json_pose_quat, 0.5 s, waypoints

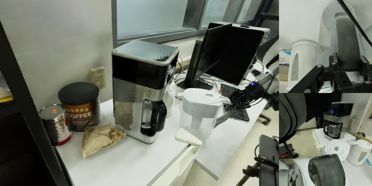R 397 -210 226, 53 23 -81, -39 92 1, 34. Camera 430 525 650, 46 -70 -55, -80 -59 7
{"arm": {"position": [0.397, -0.210, 0.226], "rotation": [0.298, -0.189, 0.933, 0.064], "gripper": 0.034}}

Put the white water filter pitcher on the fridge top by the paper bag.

{"arm": {"position": [0.376, -0.219, 0.197], "rotation": [0.283, -0.200, 0.936, 0.062], "gripper": 0.000}}
